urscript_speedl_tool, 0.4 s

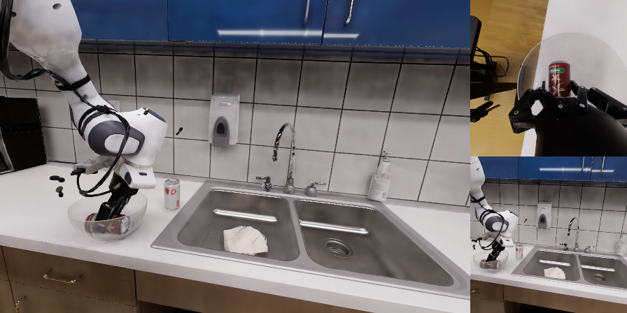R -342 346 543, -41 91 -2, -3 0 100, 66. Camera 384, 1 23 97, 100 -6 0

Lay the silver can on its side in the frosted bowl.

speedl(in_tool([-0.001, 0.015, -0.112, -0.11, 0.19, 0.10]), a=5)
rq_move(60)
